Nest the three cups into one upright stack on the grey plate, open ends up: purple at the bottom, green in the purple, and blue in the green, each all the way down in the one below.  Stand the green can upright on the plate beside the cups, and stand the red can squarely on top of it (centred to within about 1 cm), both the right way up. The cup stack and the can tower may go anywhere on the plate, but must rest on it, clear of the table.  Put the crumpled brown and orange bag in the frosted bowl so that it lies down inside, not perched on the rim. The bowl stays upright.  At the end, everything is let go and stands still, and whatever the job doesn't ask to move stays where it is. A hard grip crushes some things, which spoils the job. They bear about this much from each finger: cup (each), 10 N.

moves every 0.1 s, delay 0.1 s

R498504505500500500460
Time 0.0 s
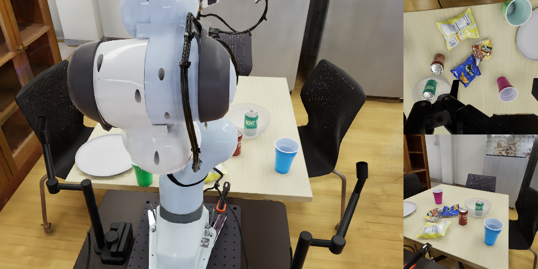C536 R488611486499598518402496518087e480554355

R495507510500500499460
R488518525501500498460
R481528539501500497460
R472541554501500496465
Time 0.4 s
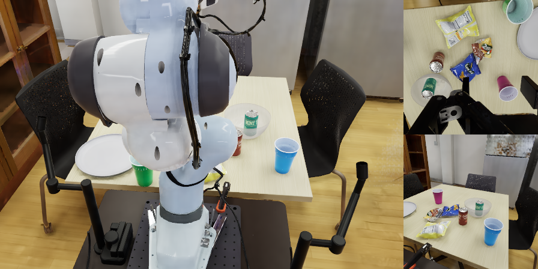C536 R486614490501598519401498517055e480551360

R466549565501500495475
R463554572501500495484
R462556575500500494493
R464555577501500492500
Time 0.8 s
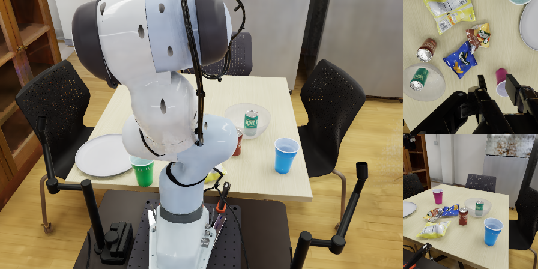C536 R476629508506597522401503516030e479542378

R466553580501500491500
R467553582502500491500
R466554584502500492500
R465555584502500493500
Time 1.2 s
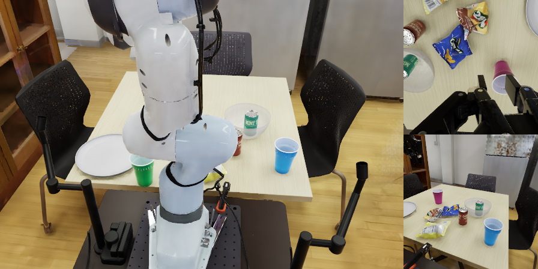C536 R467645528518595524402514515030e479537407

R464556585502500494500
R464558585502501494500
R464560586503501495500
R465563583502501494500
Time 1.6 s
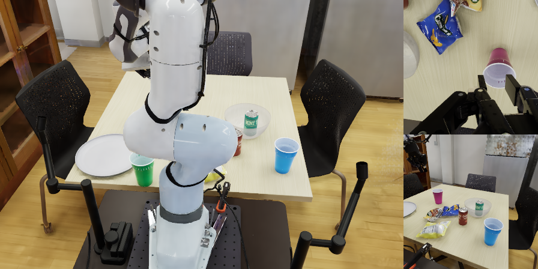C536 R458661549524593528403521513030e481543437

R466565580502502494500
R472563570501502494500
R477561561502502494500
R486548544502502495500
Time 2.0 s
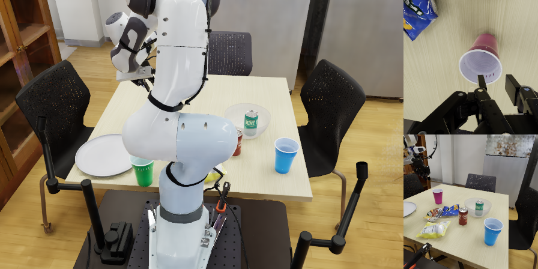C536 R448680567528592528404525513030e481557461

R494535531502502496500
R499517520502502496500
R503503514502502496500
R504495511502501496500
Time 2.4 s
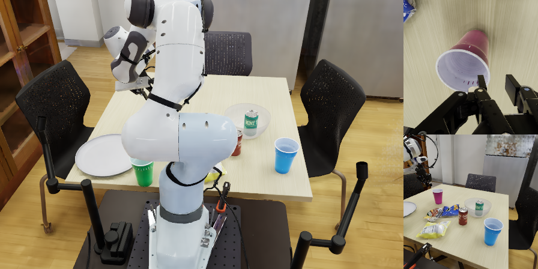C536 R446691573529592528404526514030e479566471

R504493508502501497500
R504494506502501497500
R505495504501501497500
R504496503501501497500
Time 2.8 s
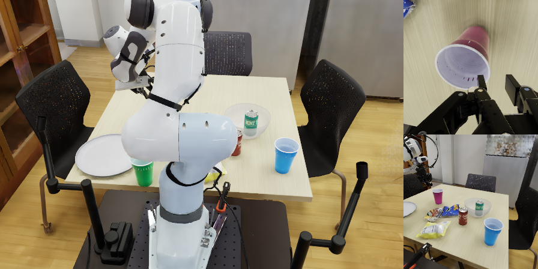C536 R446690575530591529405527514030e478567471

R502497502
R501498501
hold
hold
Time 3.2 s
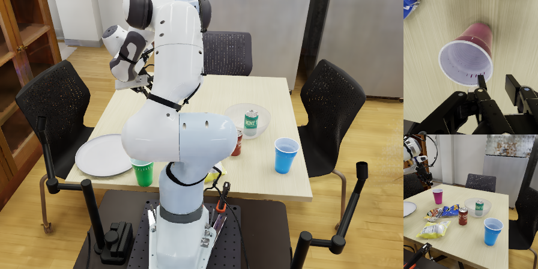C536 R447689575532590529405529515030e478567471

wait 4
R499504504
R498507508
R500517512
R502527516
R504533516
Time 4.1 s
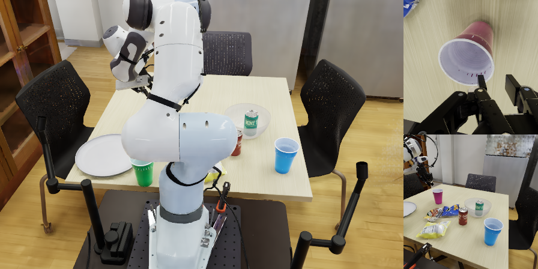C536 R448691577533590529406529515030e477569473

R505536515
R504532514
R502527512
R500519508501499503500
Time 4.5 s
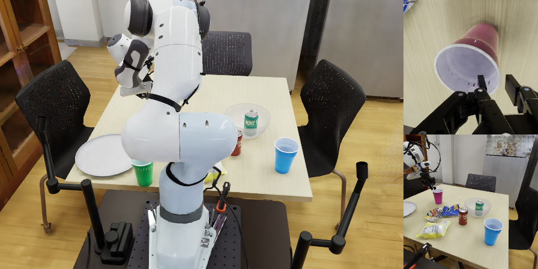C536 R451700579534590528406531515030e477575476

R499513503501499503500
R497508501501499503500
R496504501
R496503501
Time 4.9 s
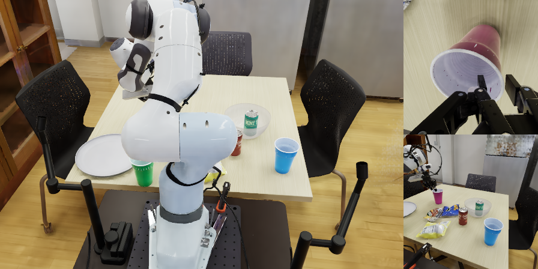C536 R452703579533590528406530515030e477577478

R496503501
R496503501
R497503500
R499503499501500501477
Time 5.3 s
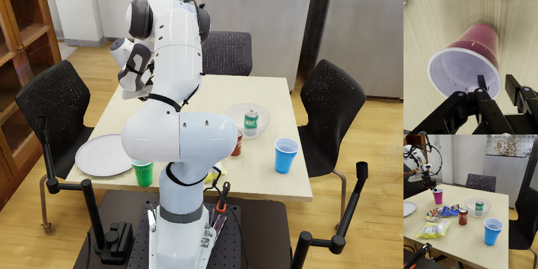C536 R451703580532590529405529515030e477577478

R500502499500500500477
R500501499500500500479
R500500499500500500488
hold
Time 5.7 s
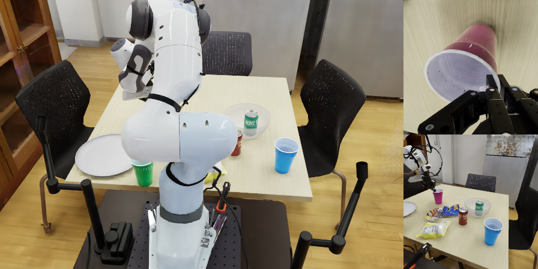C536 R451704580531590529405528515007e477577478

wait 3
R507499498
R513499498
R513495494
R512490490
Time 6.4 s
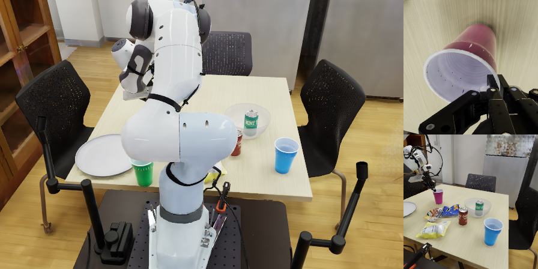C536 R452704580531590529405528515006e478576477

R509477488
R507464488
R502449493
R497441496499499500500
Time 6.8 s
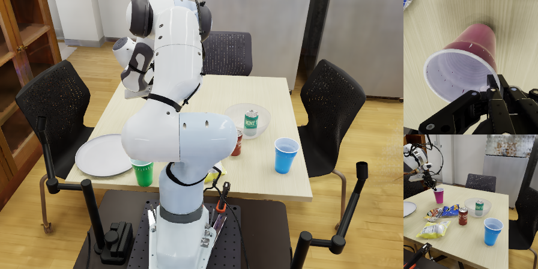C536 R453698580532590531405528516006e478573475

R483444483497497500500
R471452469496495499500
R456465451496492499500
R446475440495490499500
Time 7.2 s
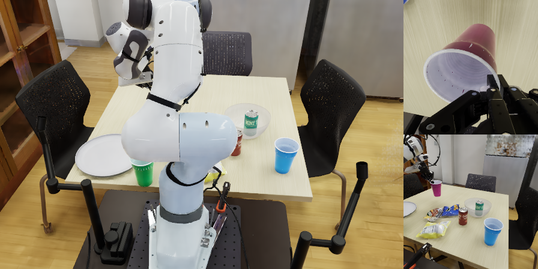C536 R445684577529589534404526512006e477565469

R441482433496489498500
R439486432496489498500
R440489433497489498500
R441491436498489498500
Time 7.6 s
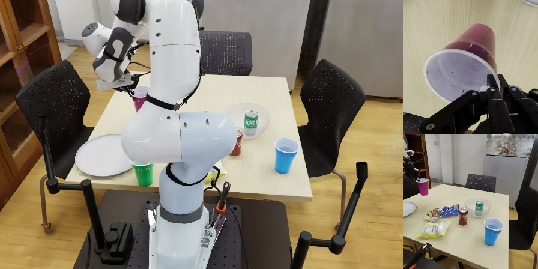C536 R423681560524590535404526499006e471559463

R442494438499490498500
R442497441499490498500
R446502446500491497500
R450507451500492497500
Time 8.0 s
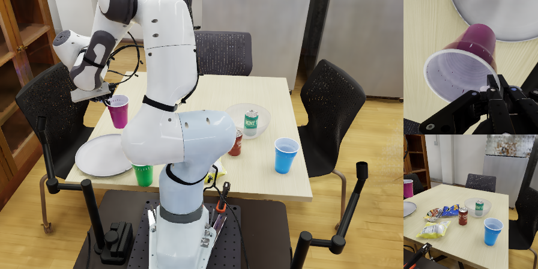C536 R402682542519591536404526487006e465557458

R463514464501494497500
R473521474500496497500
R486522488
R494521497
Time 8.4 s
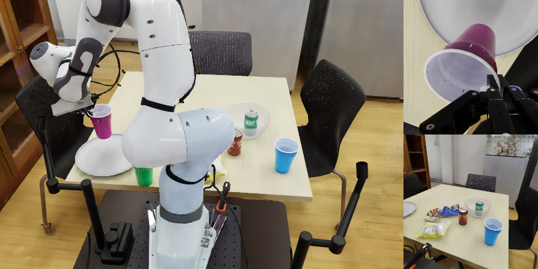C536 R391687531518591538405527481006e460557457

R499513504
R499506507
R497500508
R495498507
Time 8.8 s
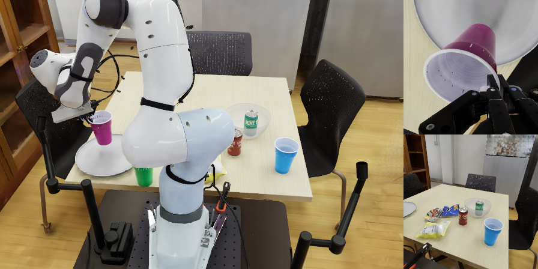C536 R392691531519591537406528481006e459559458

R495498506
R495498506
R496499505
R498500503
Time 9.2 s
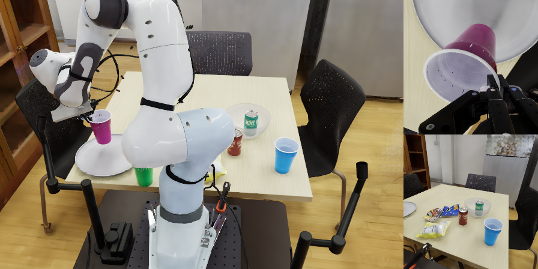C536 R391690532519591538406528482006e458560459

hold
hold
hold
hold
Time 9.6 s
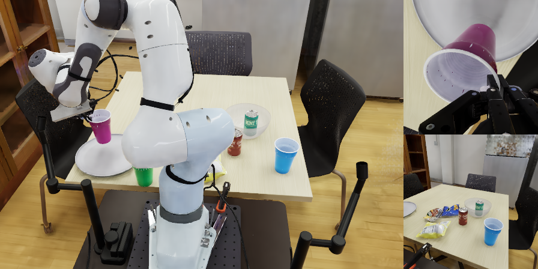C536 R391691532520590538406528482006e458561459

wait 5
R497503503
R493507506
R492517507
R491527507
R494531504
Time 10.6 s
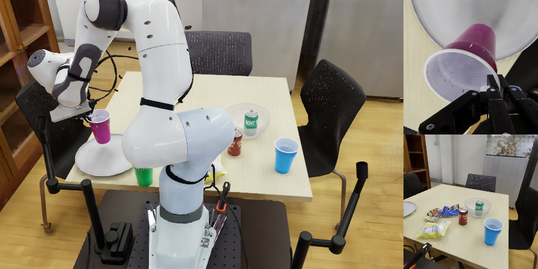C536 R390693533520590538406529481006e457563461

R496531503
R499524500
R500516498
R499509498
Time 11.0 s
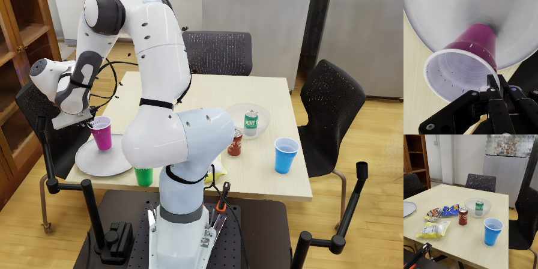C536 R390701533521591537407530481006e455567464

R498504499501501503500
R498502500501501503500
R498502500501500503500
R498502500
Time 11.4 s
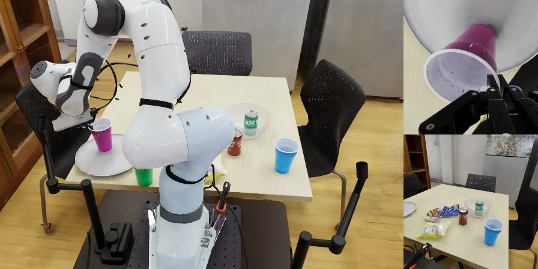C536 R390701533521590537406530481006e455567464

R498502500
R500502499501501502524
R500501498500501501524
R501500497500500500522
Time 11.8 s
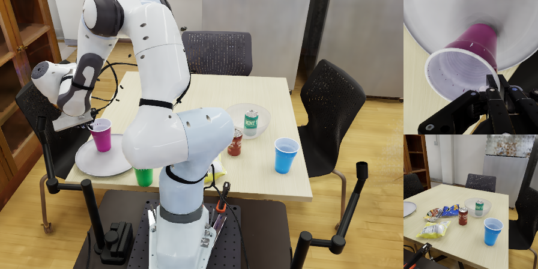C536 R390702533520591538406528482017e455567464

R501499498500500500512
R501499498
R502498499
R502498500
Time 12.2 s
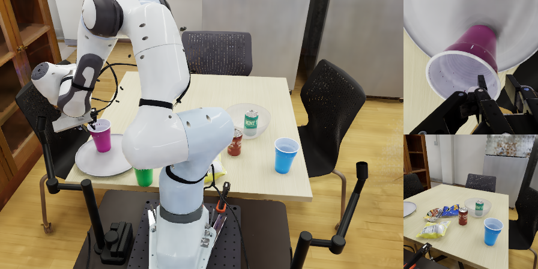C536 R390702533519591538406528482029e454567464

R501498500
R501498500
R501497500
R501498500
R501498499
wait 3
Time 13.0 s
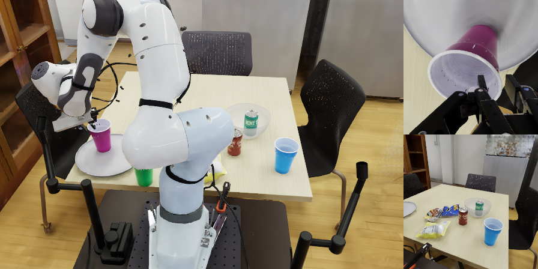C536 R390702533520590538406528482029e455566463

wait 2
R502493498
R504486495
R507467492500502500500
R509450489499504500500
R520438480499510500500
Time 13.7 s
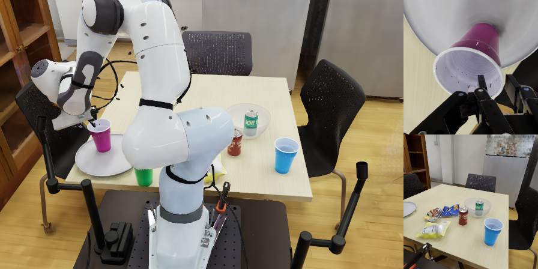C536 R390696532519590538405527484029e456562460

R532431471498515499500
R551440455498521498500
R564450441498525497500
R575467431499529497500
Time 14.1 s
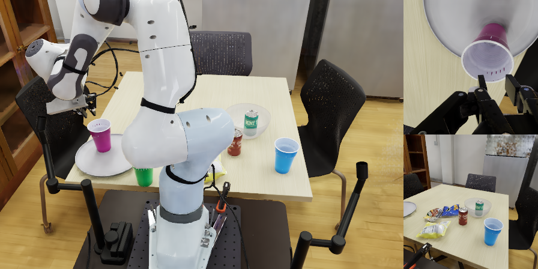C536 R399678523525591533403526502029e462551447

R580480425499531497500
R581496424500530498500
R579508426500529498500
R566524438500524499500
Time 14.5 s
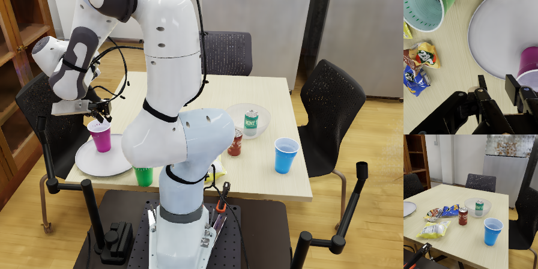C536 R420676502536590523409528531029e468541432

R552536449500520500500
R530536468500513501500
R515532484499507501500
R503520497
